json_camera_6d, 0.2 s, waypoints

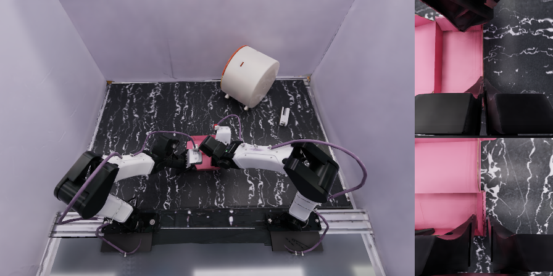R 49 90 899, -5 -10 99, 100 -2 4, 23. L -53 132 884, 81 24 53, 5 88 -48, 1. Camera 856, 0 -51 -86
{"right": {"position": [0.049, 0.090, 0.899], "rotation": [-0.020, -0.995, -0.099, 0.999, -0.025, 0.044], "gripper": 0.023}, "left": {"position": [-0.053, 0.132, 0.884], "rotation": [0.581, -0.413, -0.702, 0.049, 0.878, -0.476], "gripper": 0.001}}

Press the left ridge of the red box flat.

{"right": {"position": [0.051, 0.088, 0.905], "rotation": [-0.030, -0.992, -0.119, 0.999, -0.034, 0.028], "gripper": 0.022}, "left": {"position": [-0.053, 0.132, 0.884], "rotation": [0.580, -0.414, -0.701, 0.049, 0.877, -0.478], "gripper": 0.000}}
